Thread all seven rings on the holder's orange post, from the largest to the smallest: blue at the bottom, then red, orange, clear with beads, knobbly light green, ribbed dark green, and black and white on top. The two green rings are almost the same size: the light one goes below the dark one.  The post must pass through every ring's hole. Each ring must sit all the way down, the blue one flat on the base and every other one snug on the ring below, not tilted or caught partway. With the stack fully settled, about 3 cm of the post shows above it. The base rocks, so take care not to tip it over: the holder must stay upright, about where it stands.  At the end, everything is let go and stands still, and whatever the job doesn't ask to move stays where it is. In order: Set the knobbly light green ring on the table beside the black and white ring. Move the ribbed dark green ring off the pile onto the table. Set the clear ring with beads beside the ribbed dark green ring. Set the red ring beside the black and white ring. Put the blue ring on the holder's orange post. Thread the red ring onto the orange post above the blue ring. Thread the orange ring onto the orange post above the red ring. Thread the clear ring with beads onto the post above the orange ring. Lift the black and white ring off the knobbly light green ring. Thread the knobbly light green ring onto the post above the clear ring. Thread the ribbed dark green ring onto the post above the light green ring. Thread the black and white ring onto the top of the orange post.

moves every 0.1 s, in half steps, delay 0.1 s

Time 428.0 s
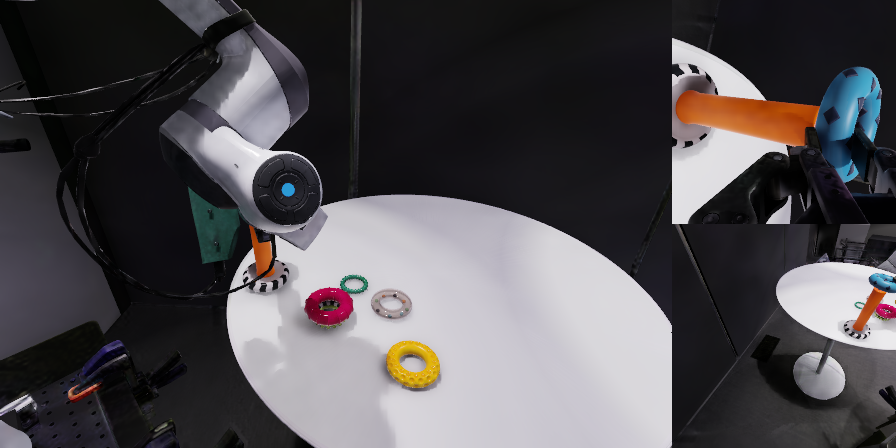C529 R458568400467545583485411543029e398456312

R505484504504502495490
R502490501
hold
hold
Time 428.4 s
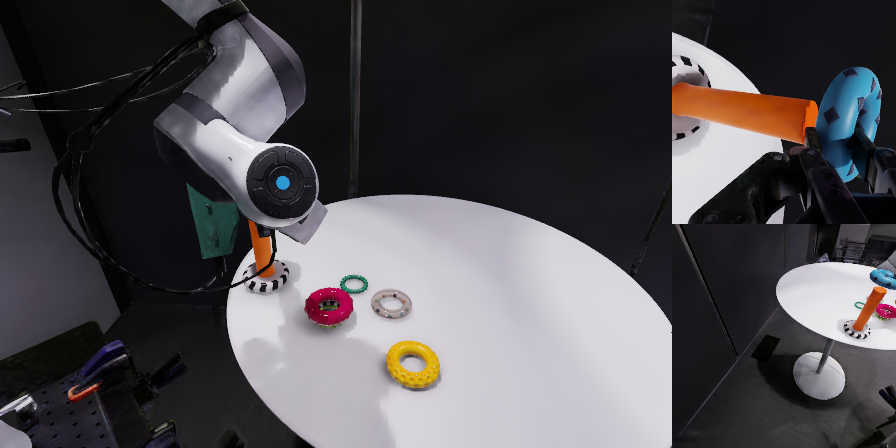C529 R458566400469545584484411542029e397456312

hold
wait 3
R504514499
R507528498
R506532500
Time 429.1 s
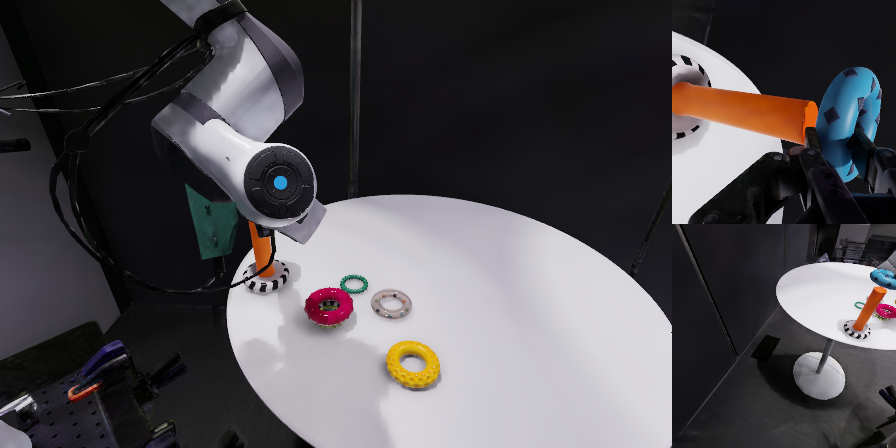C529 R458566400469545584483411542029e397456312

R506532500503500503490
R506532502
R508534503
R508534501
